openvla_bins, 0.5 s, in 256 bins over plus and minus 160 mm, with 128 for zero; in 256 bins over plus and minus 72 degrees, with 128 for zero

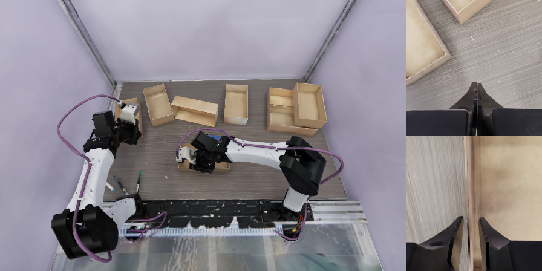R -4 145 847, -46 43 78, 3 -87 50, 22. L -273 -9 818, 27 -31 91, 94 27 -19, 0. Camera 856, -3 -49 -87

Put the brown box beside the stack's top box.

143 99 84 127 137 134 0 128 128 128 128 128 128 0
